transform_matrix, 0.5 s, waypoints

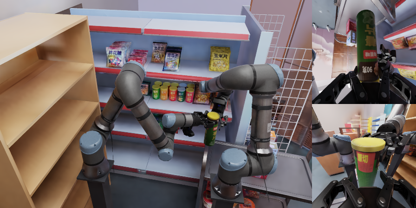R 309 -277 386, -87 26 -41, 29 96 0, 87. L 300 -272 456, 53 -81 -26, 84 55 0, 68. Camera -843 -132 1272, 83 14 -54, 17 -99 0
right matrix: -0.393 0.289 -0.873 0.309 0.123 0.957 0.262 -0.277 0.911 -0.005 -0.411 0.386; gripper: 0.087
left matrix: -0.145 0.837 0.529 0.300 0.214 0.548 -0.809 -0.272 -0.966 -0.004 -0.258 0.456; gripper: 0.068

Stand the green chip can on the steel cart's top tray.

right matrix: -0.394 0.290 -0.872 0.297 0.125 0.957 0.262 -0.274 0.911 -0.006 -0.413 0.386; gripper: 0.088
left matrix: -0.144 0.837 0.529 0.300 0.216 0.548 -0.808 -0.272 -0.966 -0.002 -0.259 0.456; gripper: 0.027
